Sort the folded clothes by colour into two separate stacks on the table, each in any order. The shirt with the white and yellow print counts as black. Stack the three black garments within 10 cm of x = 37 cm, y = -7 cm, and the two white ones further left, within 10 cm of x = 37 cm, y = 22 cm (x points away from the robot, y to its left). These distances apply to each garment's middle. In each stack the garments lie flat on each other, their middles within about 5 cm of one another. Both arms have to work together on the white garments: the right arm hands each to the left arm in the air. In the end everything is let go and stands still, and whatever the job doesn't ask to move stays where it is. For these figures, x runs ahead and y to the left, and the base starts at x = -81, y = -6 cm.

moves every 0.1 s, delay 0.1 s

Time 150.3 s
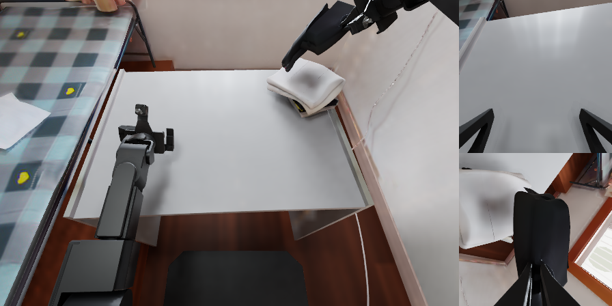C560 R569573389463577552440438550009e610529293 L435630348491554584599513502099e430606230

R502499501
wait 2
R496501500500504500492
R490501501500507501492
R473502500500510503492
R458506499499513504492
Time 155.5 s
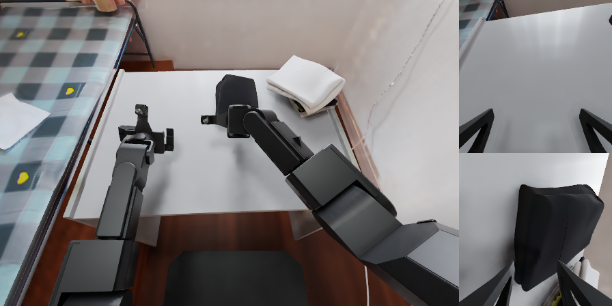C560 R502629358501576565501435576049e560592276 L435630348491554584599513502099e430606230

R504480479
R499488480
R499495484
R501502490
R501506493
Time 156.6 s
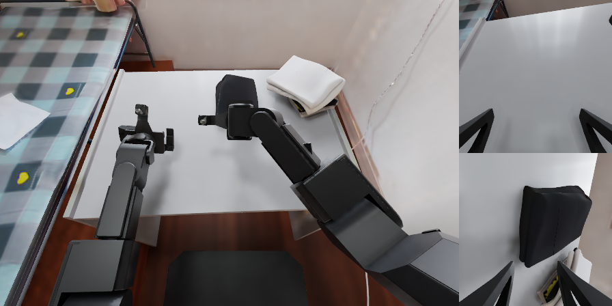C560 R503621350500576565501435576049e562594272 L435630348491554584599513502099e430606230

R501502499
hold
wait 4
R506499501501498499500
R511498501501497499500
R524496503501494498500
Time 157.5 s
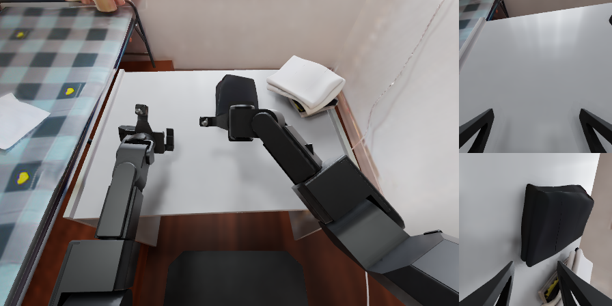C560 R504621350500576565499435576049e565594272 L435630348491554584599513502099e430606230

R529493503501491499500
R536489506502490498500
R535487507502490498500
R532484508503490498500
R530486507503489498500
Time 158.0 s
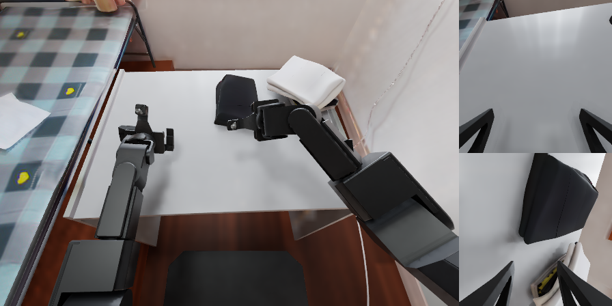C560 R520620350491576564486436575049e582589272 L435630348491554584599513502099e430606230

R532488507502489497500
R534488508502489496500
R533488510502490497500
R533489510502490497500
R533490510502490497500
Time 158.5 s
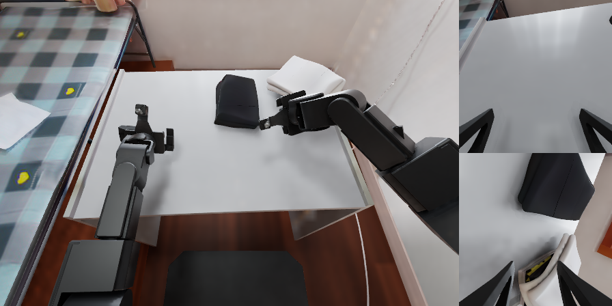C560 R536616352480576562470435570049e600577273 L435630348491554584599513502099e430606230

R534490511502490496500
R534490512502490496500
R535491514502491497500
R536494515501491497500
R539497515500492496500
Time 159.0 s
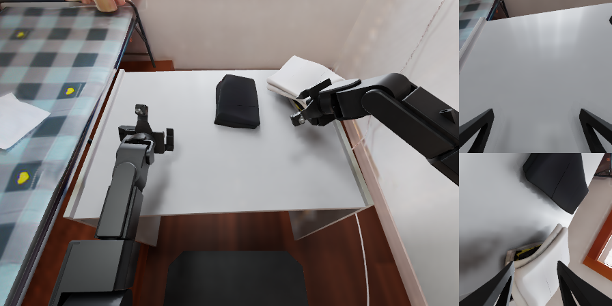C560 R550611356469574559455434560049e614562274 L435630348491554584599513502099e430606230

R539496516500493496500
R538495517501493496500
R539495518501493496500
R540496517500493496500
R540496517500494496500
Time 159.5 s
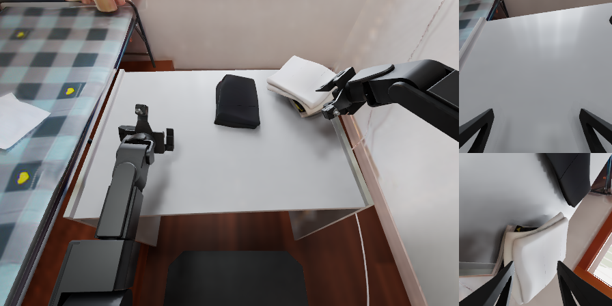C560 R565608362461575554443435549049e621550275 L435630348491554584599513502099e430606230

R537496516500495497500
R528497513500497497500
R525498511500498497500
R520497510501497498500
R521497510501498498500
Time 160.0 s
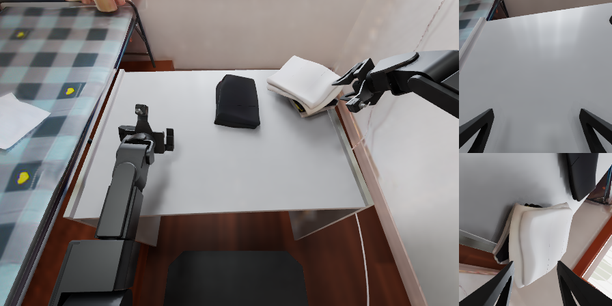C560 R576607367458576550436436542049e623544276 L435630348491554584599513502099e430606230

R520498508500499498500
R516498507500499498500
R512497507
R511497507500500499500
R512497506500499499500
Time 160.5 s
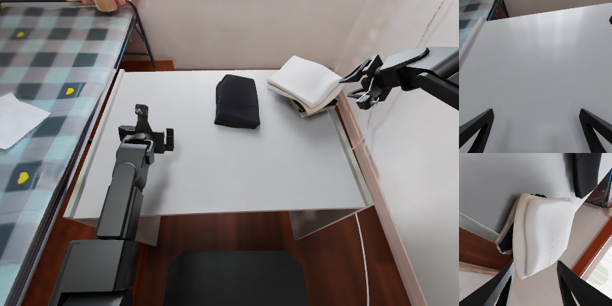C560 R581606369456576548433437539049e623542277 L435630348491554584599513502099e430606230

R512497507501499498500
R511498507
R508498505
R506499504
R504498503
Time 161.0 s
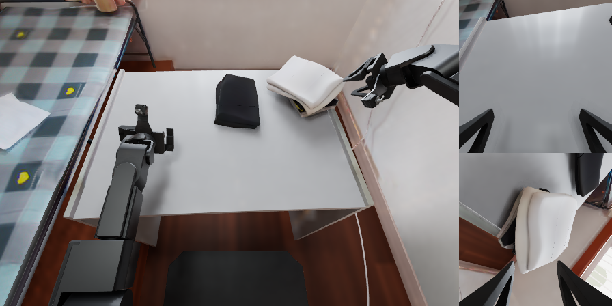C560 R584606370456576548432437538049e623541277 L435630348491554584599513502099e430606230

R504498503
R504498503
R504498503
R503498503
R502499502
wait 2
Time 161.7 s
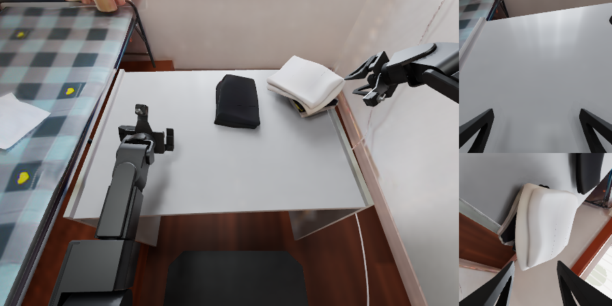C560 R585605371457576548432438538049e623541277 L435630348491554584599513502099e430606230

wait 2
R498505503
R497510505500499501500
R493521510
R486530513498499501500
R482532513497499501500
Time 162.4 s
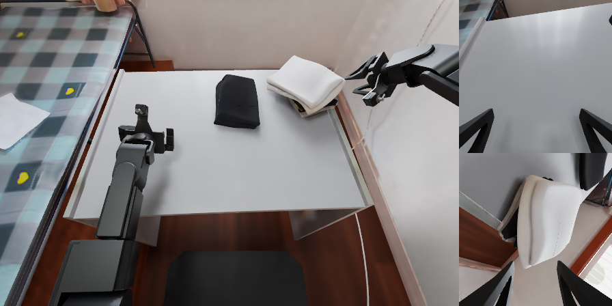C560 R585609375456576549432437537049e619543280 L435630348491554584599513502099e430606230

R485531512
R490525508
R492521505
R494514501499500501460
R494511498499500501460
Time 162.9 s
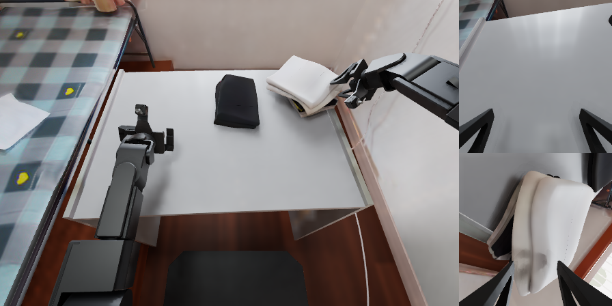C560 R582617380456576548432437537042e612547287 L435630348491554584599513502099e430606230

R494509497498500501464
R494508496498500501480
R494508497499500501481
R493507497499499501481
R493508497
R493508498
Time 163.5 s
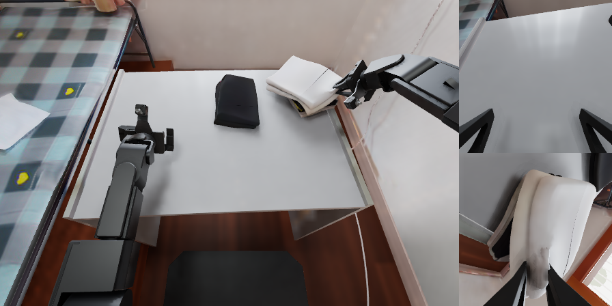C560 R582618380456576548432437538019e611547287 L435630348491554584599513502099e430606230

R493502498
R492496499
R490481501
R489467505
R485450508502498501490
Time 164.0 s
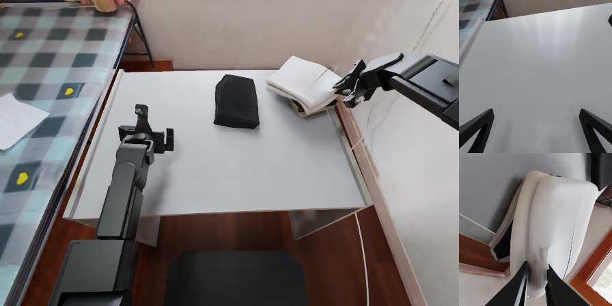C560 R581617379457578546432439541018e611546288 L435630348491554584599513502099e430606230

R488436513503498501490
R489430514504498501490
R490432514504499501490
R491441510503498501490
R492446509504498501490
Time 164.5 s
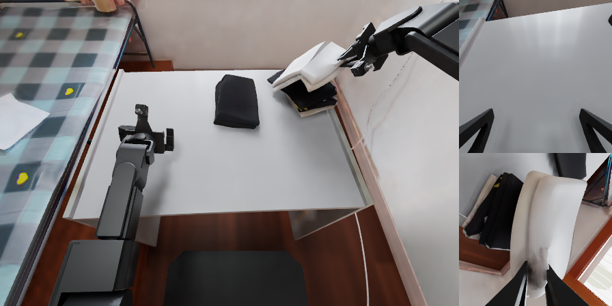C560 R575590384456578545432439541017e613535290 L435630348491554584599513502099e430606230

R496460507503499501490
R497471504
R499483502
R499488502
R499490501
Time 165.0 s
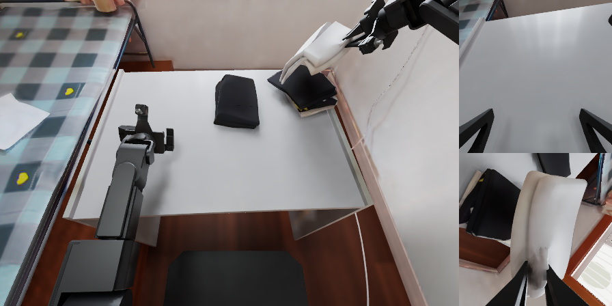C560 R574582386456578545432438540017e613530291 L435630348491554584599513502099e430606230

R499490501
R499490501
R499490501
R500491501
R501494501
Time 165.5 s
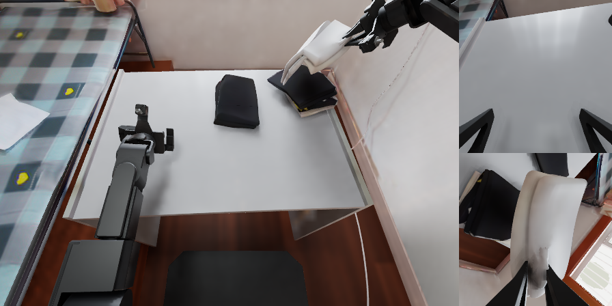C560 R573580386456577546432438539017e613530291 L435630348491554584599513502099e430606230

R501498500
hold
hold
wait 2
R495500498 L504497500502502501468
R490500496 L508492500504504501468
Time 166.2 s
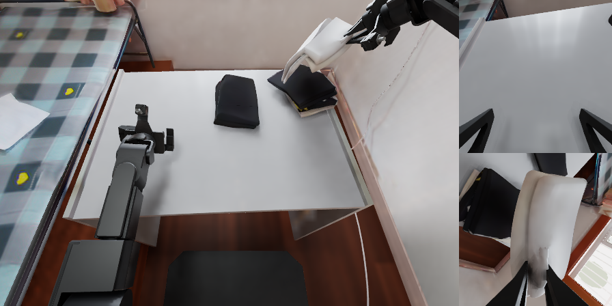C560 R573579386456577546432437539017e614529291 L435630348491553584599513502093e430606230

R478501492500500501490 L516483499507509502481
R469503488499500502490 L522476497510513503500
R463502486 L522476493511514505500
R460503485499499502490 L521477493511513505500
R459502486499499503490 L524476494511514504500
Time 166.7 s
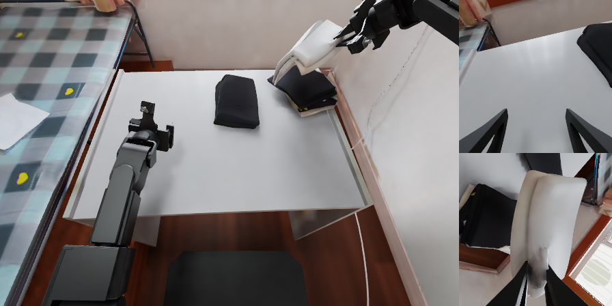C560 R564579381457577547434438543017e613531290 L446618348506537593597519486067e426605228

R454501486499498504490 L524475494511514504500
R452501486499498503490 L522475494511514505500
R454501486499498503490 L523476493511514506500
R455501486499498504490 L523477494511514505500
R456501486499498504490 L524476494511514504500
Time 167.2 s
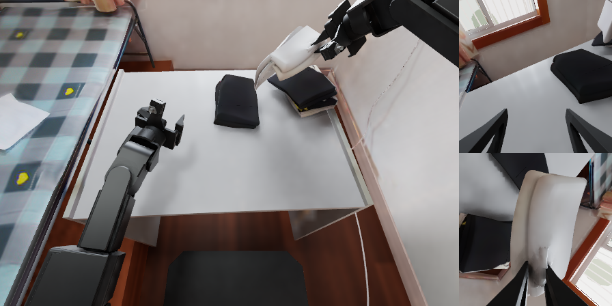C560 R547579375455577546437436545016e610536292 L458605347527519594590529468067e420603228

R456502485499498503490 L523475496511514505500
R455501485499499503490 L524473496512514505500
R454500485499499504490 L523469499513514505500
R454500485499498504490 L523468500513513505500
R457500485499498504490 L516476500510510504500
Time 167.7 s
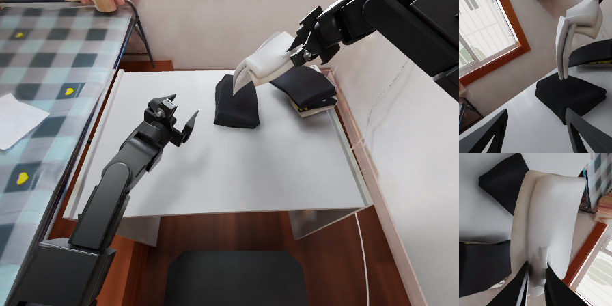C560 R532580370454576545439436547016e604543294 L469595344546505588580541456067e416601231

R461500486499499504490 L511484500506507503500
R470500490499499503490 L505491500503504502500
R474501491499498503490 L503493501502502502500
R478501493 L501495501
R478500493 L501495500
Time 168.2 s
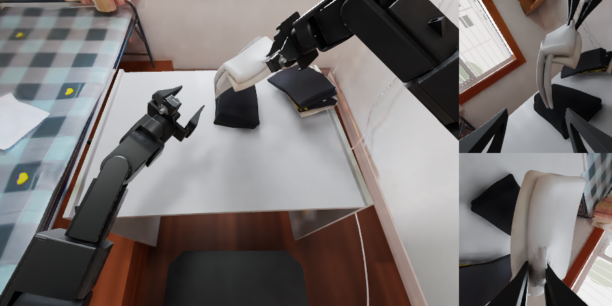C560 R520580365452576544441435547016e598548297 L473591344553500585575545452067e413599234

R478501492499499502490 L500496500
R481501493 L500496500
R485501494 L500497501
R486501495
R485501495499499502490
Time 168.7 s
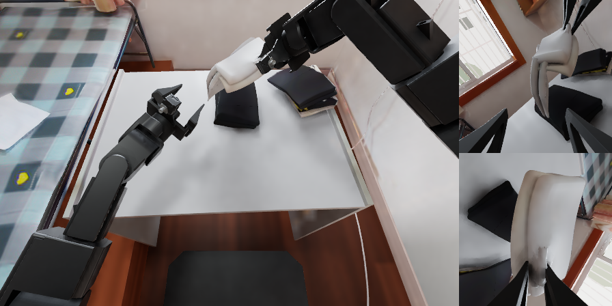C560 R515580364452575544441434548016e594551298 L473589344554500584575547452067e413599235

R483501494
R485501494
R488501495e496501502
R490501497e498500502
R495503499
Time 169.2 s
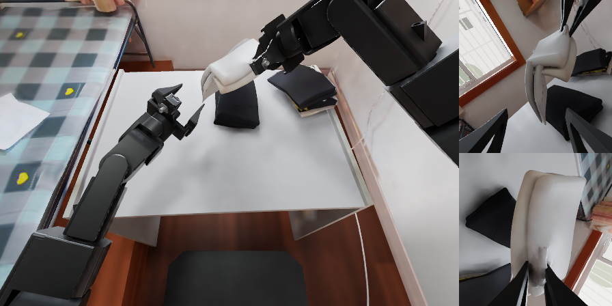C560 R512580362450575543443434548016e593552298 L473589344554500584574547452067e413599235

R498501501
R497501501
R497501501
R497501500
R497500500
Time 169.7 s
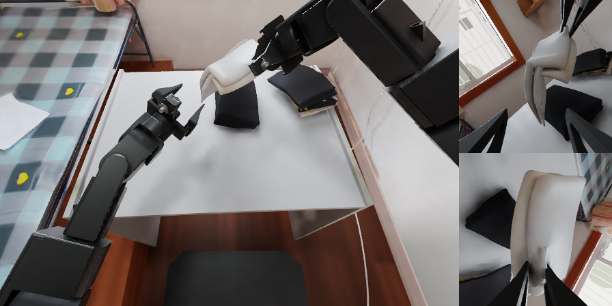C560 R511580362450575543443434548016e593552298 L473589344554500584574547452067e413599235

R497500500
R498500500
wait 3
L502500504
L504500508501500500500
L508501517502501500500
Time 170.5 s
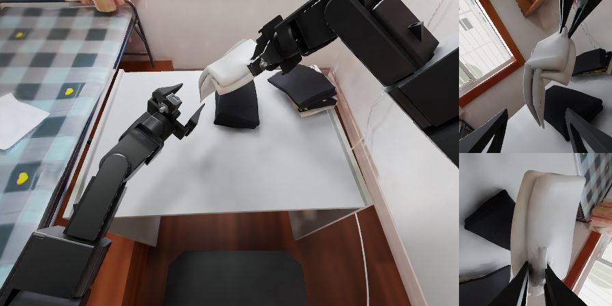C560 R511580362449575543443433548015e592552298 L474589344554500584574548453067e413599236

L512505524502501500500
L515507528
L518507525499501499500
L515507518
L511507515
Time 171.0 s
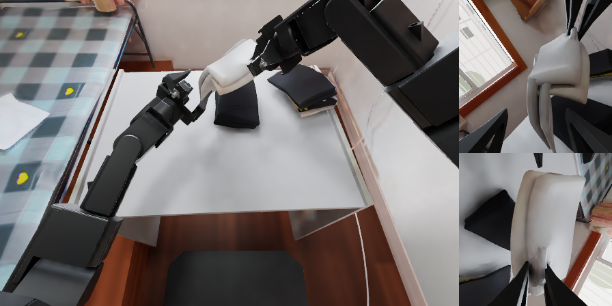C560 R511580362449575543443433548015e592552298 L478587355556497583571552454067e416598246

L512507512
L513506511
L512505510
L510506509499500498500
L509506506
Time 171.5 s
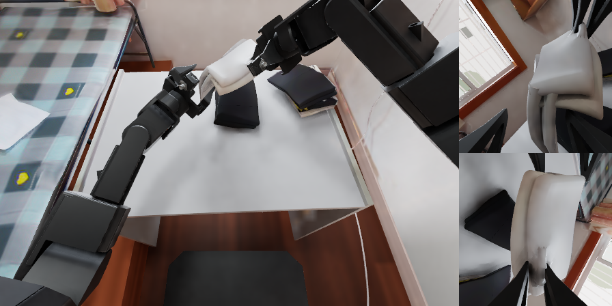C560 R511580362449575543443433548015e592552298 L481588360556498583571553453067e418597251

L509506505
L509505506
L510504507
L509504506499500498460
L508504504499500498460
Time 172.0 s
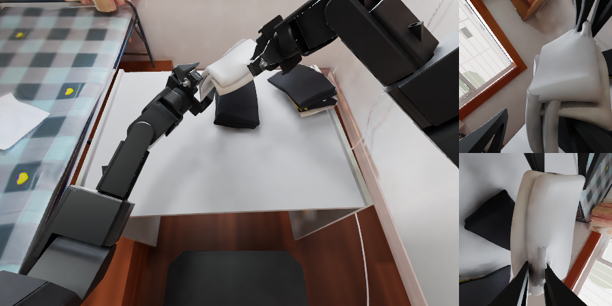C560 R511580362449575543443433548015e592552298 L482588362556498583571553453060e420597254

L507506502499500498460
L506503502499500498467
R501503499 L504503503499499498477
R501503499 L503502503499499498480
R501503499 L503502503499499498480
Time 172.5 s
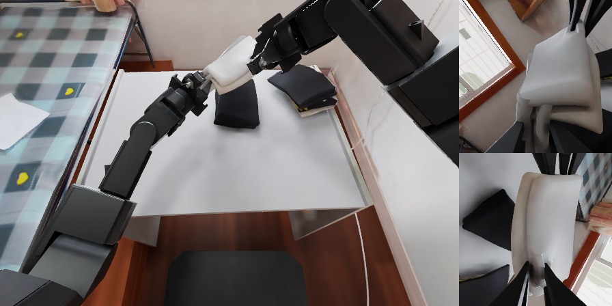C560 R510579362449574544443433547015e592552298 L484589362557498582571553453021e421597254

R500503499 L502501503499499498480
R500502499 L501500502
hold
hold
hold
